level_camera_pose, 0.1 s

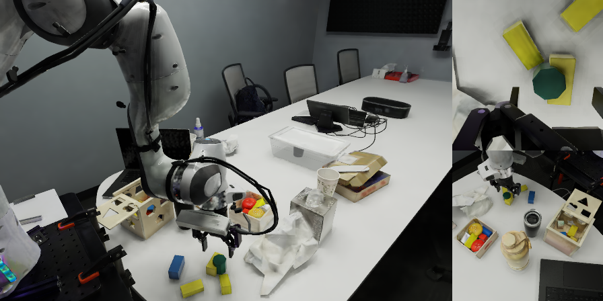R -37 613 559, 4 99 -12, -93 8 37, 80. Camera 675, -1 45 89, 100 2 0
R491653390504599488407508537080

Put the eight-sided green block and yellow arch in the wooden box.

R491661389504599488408508538080
